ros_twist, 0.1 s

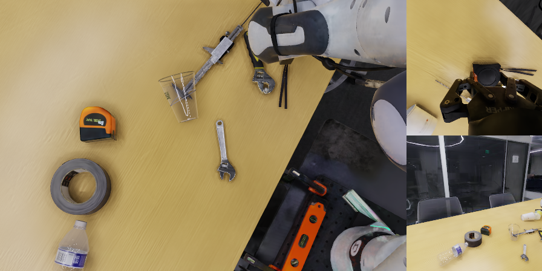R 408 -347 20, -1 1 -100, -56 83 1, 71. Camera 346 121 1000, 10 -17 -98, -85 -52 0

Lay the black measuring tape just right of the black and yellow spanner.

twist: {linear: {x: 0.000, y: 0.000, z: 0.000}, angular: {x: 0.00, y: 0.00, z: 0.00}}
gripper: {position: 0.032}
